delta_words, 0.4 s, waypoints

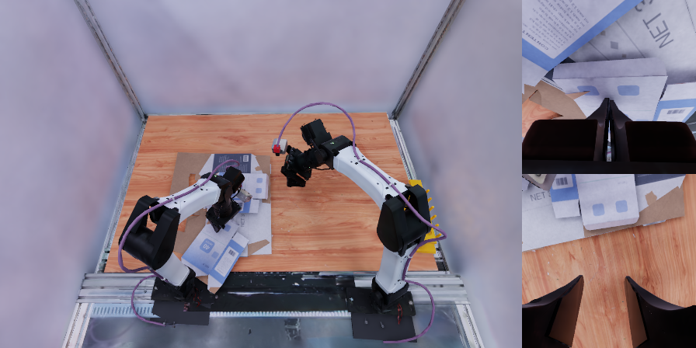R 83 812 498, -64 76 14, 23 0 97, 52. L -166 919 358, -3 100 0, 75 2 -67, 0. Camera 953, -2 85 53, 100 2 0

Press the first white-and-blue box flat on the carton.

R up 1 away 1 tipaway 0 open 1 L right 20 down 7 away 1 tipnear 1 cw 4
